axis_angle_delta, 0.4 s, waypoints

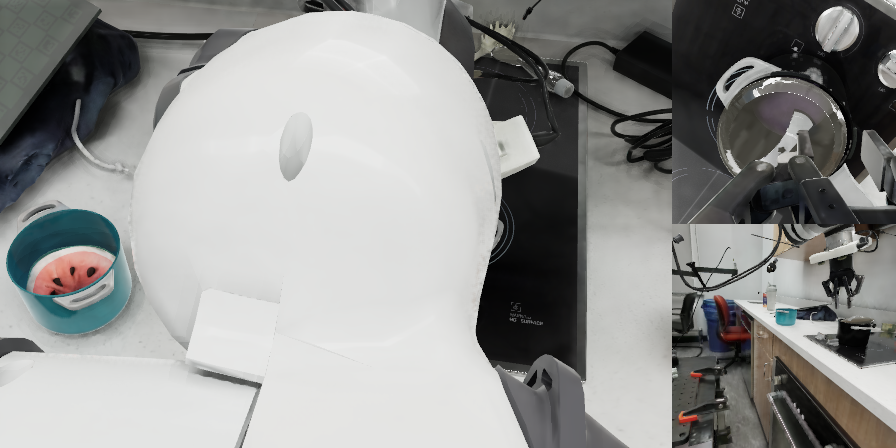R 622 -13 138, 20 -6 -98, -48 87 -15, 38. Camera 70 -61 755, 63 14 -76, 18 -98 -3

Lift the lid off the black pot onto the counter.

position: 3.7 -1.9 1.2; rotation: 0.26 -0.09 -0.96 32.7; gripper: 3.8
